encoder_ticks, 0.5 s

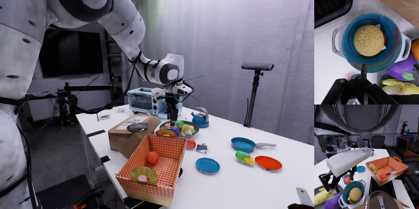R joints 10 23 5 -107 6 133 37, 619 180 134, 1 12 -99, 45 89 11, 72. Camera 117 -400 446, 56 78 -27, 80 -59 -4
2162,2307,2100,825,2121,3562,2471,72

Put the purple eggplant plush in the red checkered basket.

2091,2387,2163,938,2151,3512,2163,72
